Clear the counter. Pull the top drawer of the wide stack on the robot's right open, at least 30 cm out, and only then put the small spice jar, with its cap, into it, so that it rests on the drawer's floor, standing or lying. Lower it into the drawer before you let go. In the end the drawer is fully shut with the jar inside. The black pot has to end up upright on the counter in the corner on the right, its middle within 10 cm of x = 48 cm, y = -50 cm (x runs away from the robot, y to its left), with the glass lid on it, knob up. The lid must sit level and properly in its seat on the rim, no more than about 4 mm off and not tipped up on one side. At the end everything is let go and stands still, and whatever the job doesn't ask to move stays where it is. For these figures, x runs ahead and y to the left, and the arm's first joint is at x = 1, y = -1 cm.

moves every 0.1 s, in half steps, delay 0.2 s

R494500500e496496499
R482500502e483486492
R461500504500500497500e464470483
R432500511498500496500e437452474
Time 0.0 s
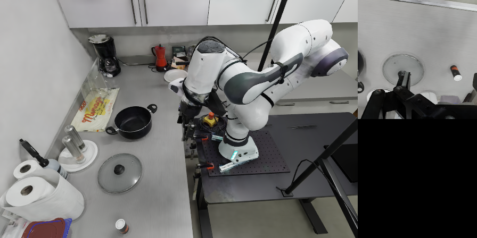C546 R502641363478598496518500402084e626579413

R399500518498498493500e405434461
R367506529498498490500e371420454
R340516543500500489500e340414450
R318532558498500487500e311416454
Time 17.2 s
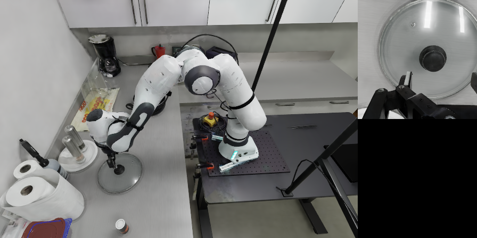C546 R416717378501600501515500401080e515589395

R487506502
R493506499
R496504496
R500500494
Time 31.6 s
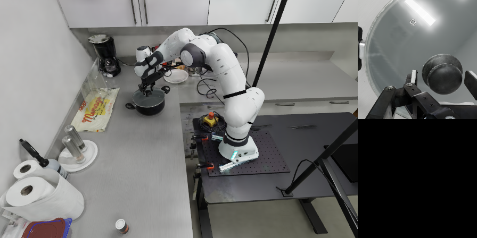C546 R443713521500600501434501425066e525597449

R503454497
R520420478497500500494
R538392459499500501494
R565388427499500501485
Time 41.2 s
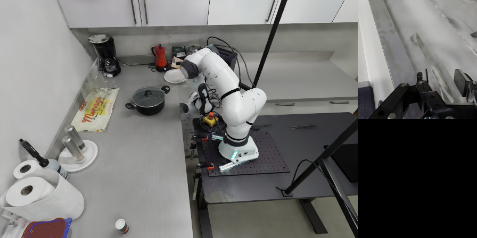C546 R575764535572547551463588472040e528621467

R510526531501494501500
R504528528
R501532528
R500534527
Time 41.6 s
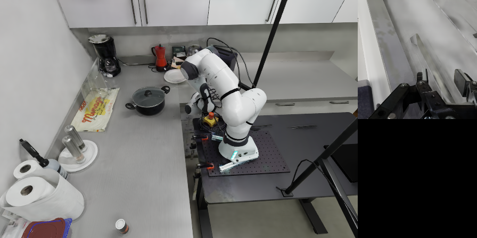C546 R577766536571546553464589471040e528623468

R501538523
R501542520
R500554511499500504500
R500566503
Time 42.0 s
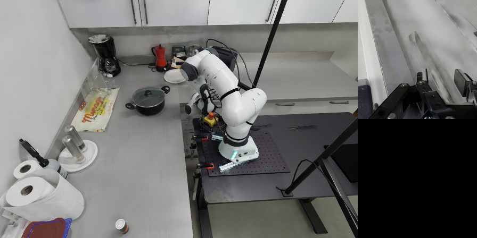C546 R577767538571546554464589471040e528625468

R499562480492512506500
R500562459486522506500
R499560439480532506500
R500560418475536507500
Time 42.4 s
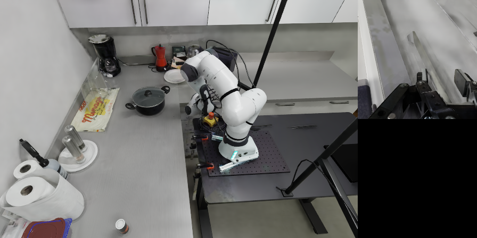C546 R577768538572545553464589472040e528626469

R498560400472540510500
R497558385471542511500
R497558380469544513500
R495556376469544513500
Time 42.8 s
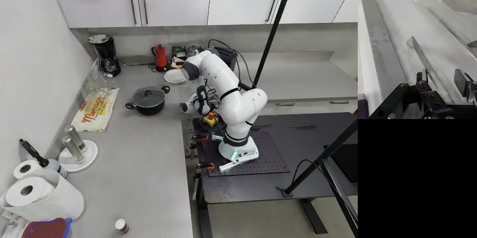C546 R578768533579547540462588472040e530625470

R490544382471540514500
R486532389471538514500
R458500415474530514500
R430466440475520515500
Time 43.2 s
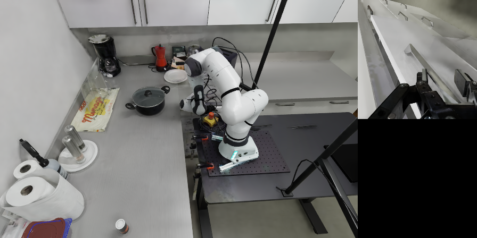C546 R578768523584550521456585471040e533622471

R405452461476512514505
R399440474478508509505
R406436481478506507500
R434454486483506503500
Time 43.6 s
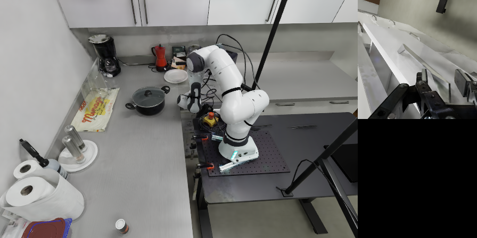C546 R569765515582556508449579467043e536617471

R436454498479492508500
R432450508476480511500
R433446517472470515500
R438438519474464517500
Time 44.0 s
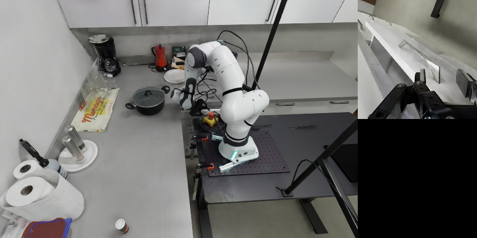C546 R557757515580559505447575459045e536610468

R446436521474458519505
R451440523475454521505
R468460514481466518500
R485478505488480513500
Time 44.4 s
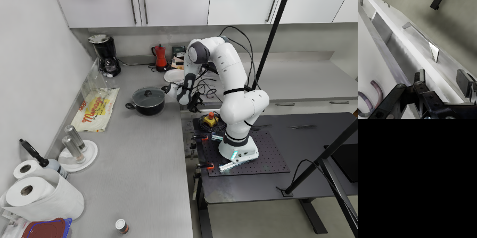C546 R547749518575565511452565441048e538603465

R494494500493490507500
R496506499496494507500
R494510500497496506500
R494510500497496506500
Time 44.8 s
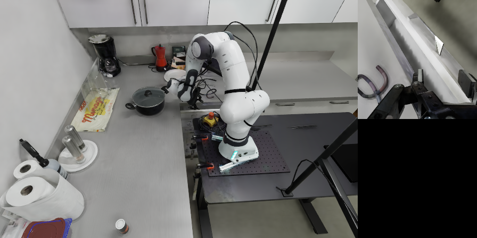C546 R545743520571569514456560433050e541597463

R496506502
R497504503
hold
hold
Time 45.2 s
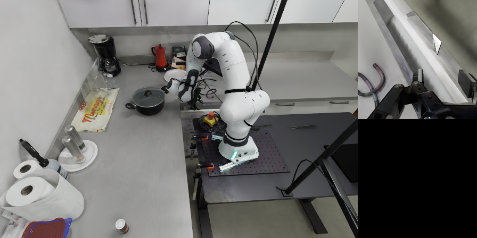C546 R544745519569570515456558432050e542597463

hold
hold
R490504502499492501500
R482508502496482504500
R467514500493470510500
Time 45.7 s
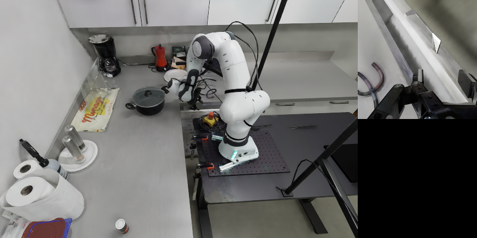C546 R544745520569571515456557431050e542597463

R460518499491462513500
R453520498489456515500
R453518498488454513500
R452516499488452513505
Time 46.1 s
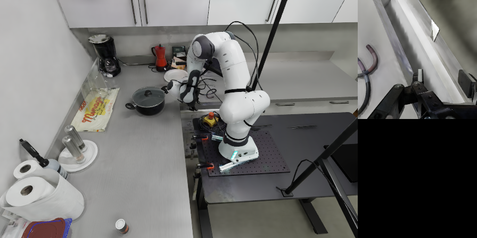C546 R539748521562575523464553423050e542597463

R452516499488452513505
R452516499488452513506
R453518500488452513500
R455518502488454513500
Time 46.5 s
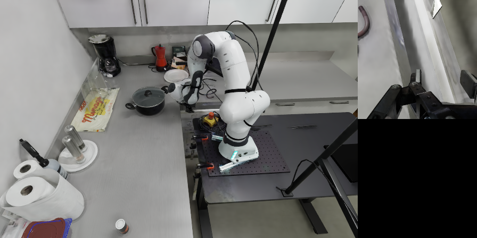C546 R530751520549581532481546413056e543596463

R459520503489456515500
R466524504490462510500
R473528505492466509500
R480542506495474506500
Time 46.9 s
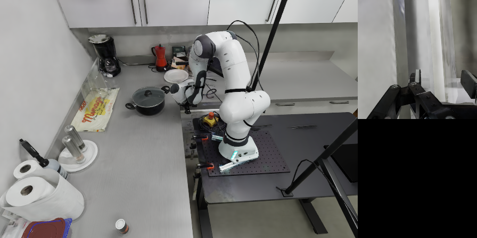C546 R522754520534587537500540408057e544596464

R485554508495478506500
R489566509496484504500
R491574513497490503500
R493564507
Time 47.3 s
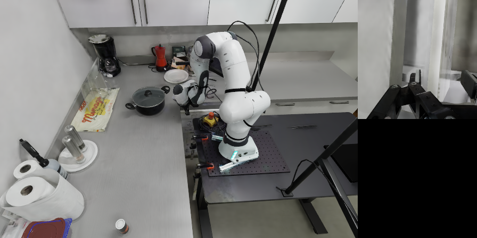C546 R519757518524589538512536408057e544598465

R496550499
R497534483499502501500
R499526463494504500500
R502524433486506501500
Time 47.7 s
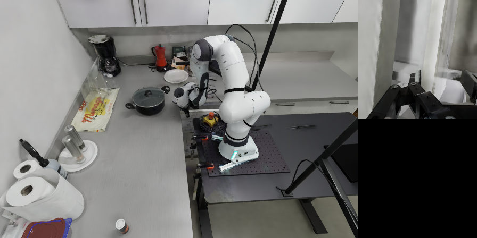C546 R519762518522590538516535408057e543602468

R502522404476510500500
R501520390473510500500
R503518370466510498500
R504516360463510499500
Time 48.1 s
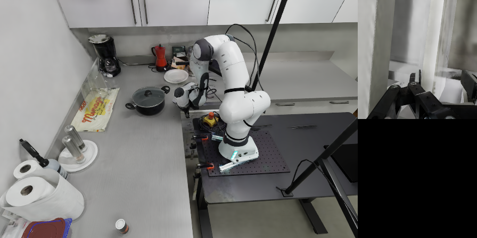C546 R519762515522591536515533407057e544601467

R505516365463510499500
R506514364463510499500
R508510368463510499500
R510508381469510498500
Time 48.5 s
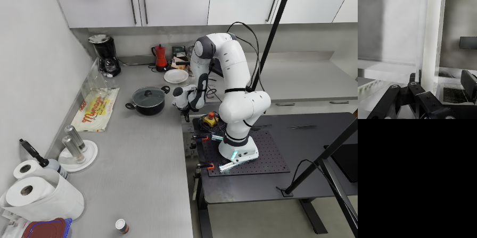C546 R519762501524594522511520403057e545598466

R511504382467510497500
R512500383467510497500
R511498393470510497500
R514496390470510494500
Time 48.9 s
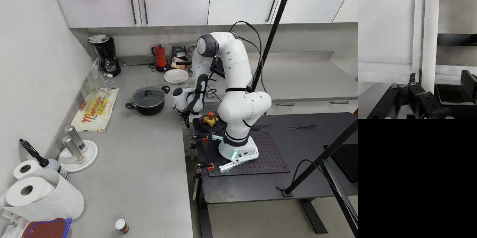C546 R518763486524597507508505400057e548597466

R515496386469510493500
R514496396471510493500
R514494396471510493500
R514494396471510493500
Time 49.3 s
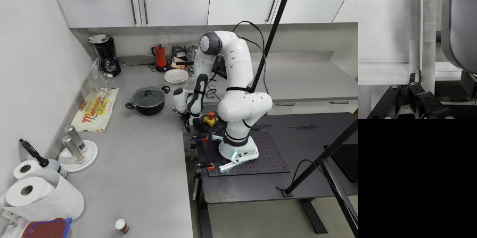C546 R519762473524597493505492400057e551596467

R515496407474508493500
R514498417477508492500
R515500440483506492500
R513504460487504491500
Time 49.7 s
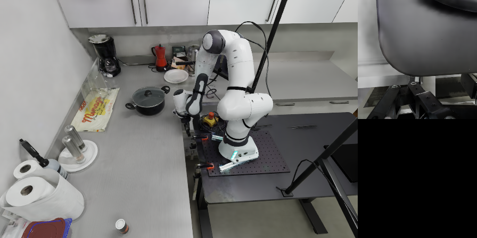C546 R519761461523596482502481402057e554596468

R505488480491504492500
R498472493494504492500
R486440506494504492500
R477412516495502493500
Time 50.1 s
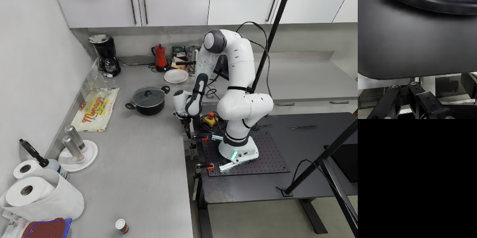C546 R519760457524595478501477403057e556595468

R468390520500502494507
R467378518506500497507
R463374501511500500513
R461376486514498502507
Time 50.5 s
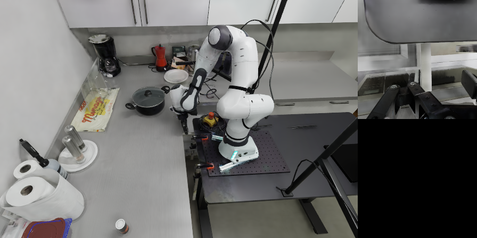C546 R513750459522594476500475403061e560589464

R458378475516498504512
R459380470519498504506
R479414481516498501506
R498448493511500497500
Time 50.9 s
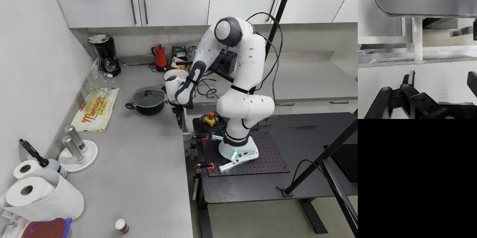C546 R503733457517597482503481402075e562578452

R511476502506502497500
R510490504
R503494503
R497496500497504500500
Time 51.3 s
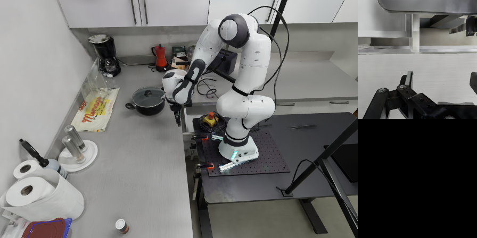C546 R501725455518598489505488401078e561570440

R493494499
R493494499
R494496500
R496496502
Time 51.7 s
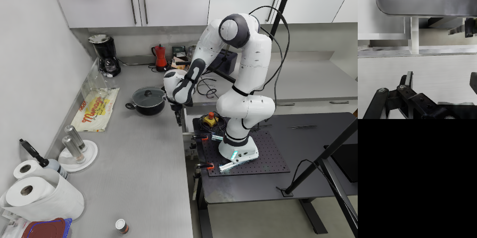C546 R502725455517598487504486401078e561570439

R497498503
R497498503
hold
hold
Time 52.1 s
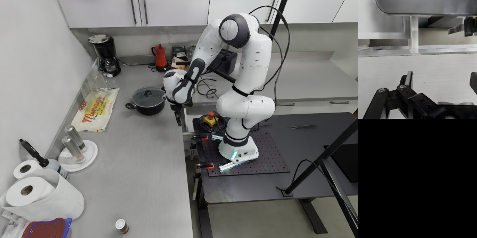C546 R502724455517598487503487401078e561570439

hold
R496500499e497502503
R481498494e493504505
R460494490500496500500e486508509
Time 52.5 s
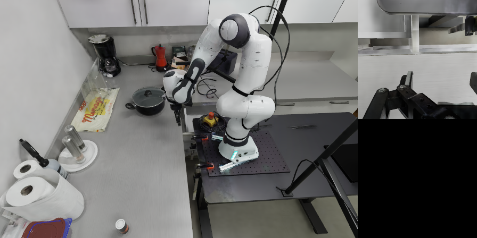C546 R501724455517598488504487401078e561570439

R433490481500494503500e476512514
R407488471499492504500e465516517
R382486456499492504500e454524523
R362486440497492503500e442530528
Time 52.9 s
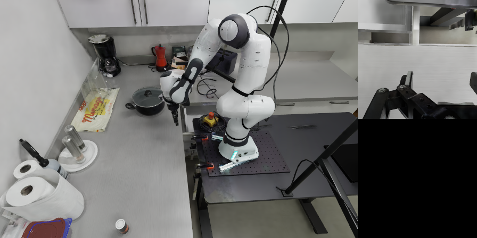C546 R495722454517598490508488401078e559570438

R347486421496490504500e430536528
R338488402496488504500e417542524
R336492383494488503500e407548518
R335494363496488502500e397554508
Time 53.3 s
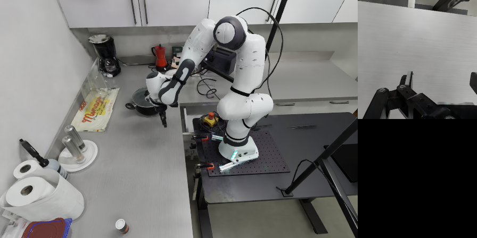C546 R475717445514599493517490402078e551572437

R340498343496486499500e387560496
R347502323496486499500e380564479
R359508307497486497500e377568462
R376514293498486496500e376572445
